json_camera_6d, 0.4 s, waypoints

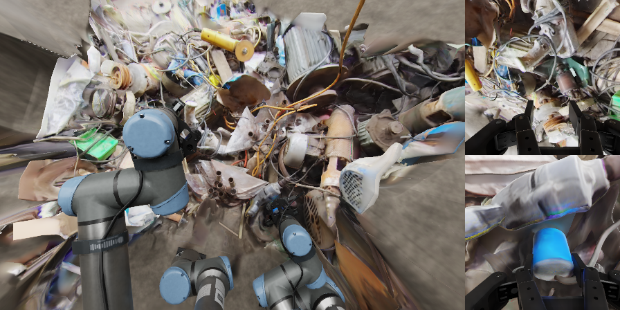R 201 247 883, 4 -1 100, 92 -39 -4, 49. L -195 -112 609, -20 -25 95, -66 75 6, 45. Camera 1009, -1 -22 -98
{"right": {"position": [0.201, 0.247, 0.883], "rotation": [-0.392, -0.920, 0.002, 0.919, -0.391, -0.039], "gripper": 0.049}, "left": {"position": [-0.195, -0.112, 0.609], "rotation": [0.725, 0.613, 0.315, -0.661, 0.748, 0.065], "gripper": 0.045}}

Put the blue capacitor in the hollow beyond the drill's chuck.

{"right": {"position": [0.200, 0.246, 0.859], "rotation": [-0.392, -0.920, 0.003, 0.919, -0.392, -0.042], "gripper": 0.009}, "left": {"position": [-0.195, -0.112, 0.609], "rotation": [0.724, 0.613, 0.315, -0.661, 0.748, 0.064], "gripper": 0.045}}
